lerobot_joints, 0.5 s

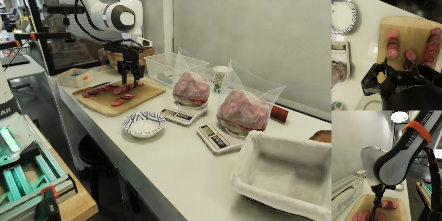R joints 18 24 -5 -126 3 139 -2, 491 113 73, -19 -3 -98, -21 98 1, 67. Camera 1 -667 416, 59 66 -47, 73 -68 -3
{"j1.pos": 17.9, "j2.pos": 24.0, "j3.pos": -5.2, "j4.pos": -125.6, "j5.pos": 2.9, "j6.pos": 139.2, "j7.pos": -2.1, "grip.pos": 75}

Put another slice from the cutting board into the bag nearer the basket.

{"j1.pos": 17.6, "j2.pos": 22.4, "j3.pos": -5.5, "j4.pos": -127.5, "j5.pos": 1.8, "j6.pos": 139.6, "j7.pos": -2.7, "grip.pos": 75}
